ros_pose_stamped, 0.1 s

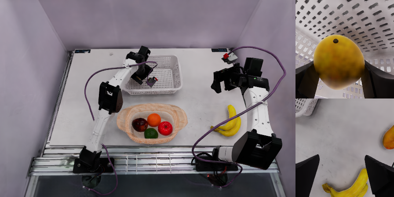R 340 -326 218, 69 32 -65, 42 -91 -1, 83. L 545 95 48, 30 -4 -95, -72 64 -26, 68. Camera -172 19 959, 50 1 -86, -1 -100 -2
right_pose: {position: {x: 0.3397, y: -0.3256, z: 0.2182}, orientation: {x: -0.888, y: -0.192, z: -0.406, w: 0.094}}
right_gripper: {position: 0.0834}
left_pose: {position: {x: 0.5452, y: 0.0946, z: 0.0484}, orientation: {x: -0.416, y: 0.896, z: -0.083, w: 0.128}}
left_gripper: {position: 0.0679}

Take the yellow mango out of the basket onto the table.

right_pose: {position: {x: 0.3397, y: -0.3256, z: 0.2180}, orientation: {x: -0.889, y: -0.192, z: -0.406, w: 0.094}}
right_gripper: {position: 0.0840}
left_pose: {position: {x: 0.5410, y: 0.0984, z: 0.0690}, orientation: {x: -0.417, y: 0.895, z: -0.089, w: 0.131}}
left_gripper: {position: 0.0271}
